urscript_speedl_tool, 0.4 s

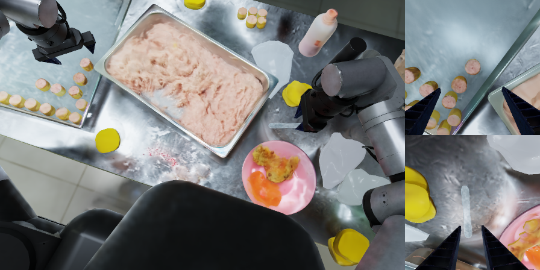R 298 745 260, -1 100 0, -1 0 -100, 36. L -402 697 465, -10 97 24, 92 0 38, 103. Camera 807, 0 96 28, 100 0 0

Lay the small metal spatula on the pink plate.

speedl(in_tool([-0.005, -0.014, 0.019, 0.00, 0.00, 0.00]), a=5) # right
rq_move(166) # right
speedl(in_tool([0.000, 0.000, 0.000, 0.00, 0.00, 0.00]), a=5) # left
rq_move(1) # left
